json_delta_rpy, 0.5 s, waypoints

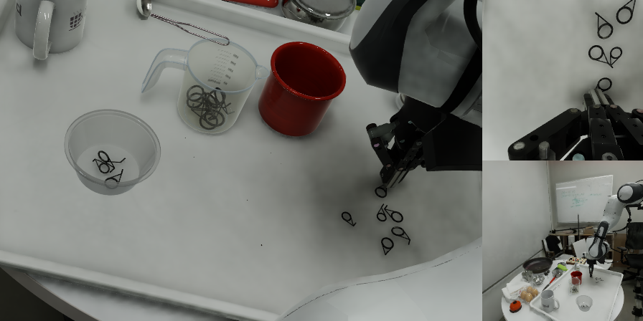R 521 -102 24, 1 0 -100, -33 94 0, 1. Camera -93 177 705, 64 -11 -76, 14 -95 26

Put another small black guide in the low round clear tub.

{"arm": {"position": {"x": -10.6, "y": 26.4, "z": 60.3}, "rotation": {"roll": 0.1, "pitch": 0.8, "yaw": 0.1}, "grip": 0.00}}
